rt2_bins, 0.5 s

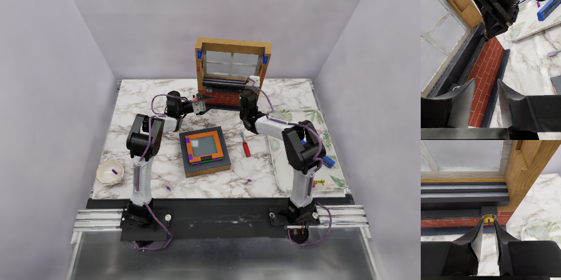R 531 -148 146, 96 -18 -23, -17 -98 6, 18. L 500 22 138, 24 -97 2, -80 -21 -56, 40. Camera -167 47 949, 50 -1 -87, -2 -100 0

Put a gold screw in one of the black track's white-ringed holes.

0 131 125 127 196 119 127 255 128 128 128 128 128 128 132
